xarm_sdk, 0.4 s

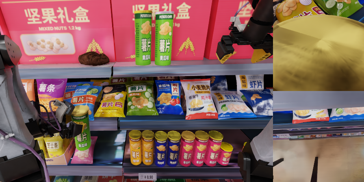R 270 -330 318, 47 -2 -88, -3 -100 0, 93. L 293 272 59, 72 -65 -26, -69 -71 -12, 68. Camera -238 -4 427, 92 4 -40, 3 -100 -3
right.set_servo_cartesian([269.9, -329.8, 317.7, 179.8, -28.0, -1.6])
right.set_gripper_position(850)
left.set_servo_cartesian([293.4, 272.5, 59.1, -154.9, -73.3, -68.1])
left.set_gripper_position(625)

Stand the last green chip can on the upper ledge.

right.set_servo_cartesian([271.0, -304.3, 291.3, 179.6, -31.1, -1.7])
left.set_servo_cartesian([281.8, 244.3, 174.9, -183.1, -74.7, -36.7])
left.set_gripper_position(570)
